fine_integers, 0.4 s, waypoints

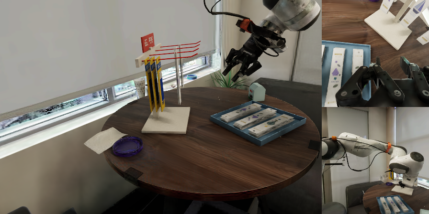R 680 -102 152, 40 57 -72, 92 -29 28, 47. Camera 302 626 386, 67 -63 -39, -71 -70 -9
67991,-10170,15250,-21125,-17312,-10683,4724

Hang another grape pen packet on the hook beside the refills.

58464,-10195,10922,-20626,-22056,-4497,4691
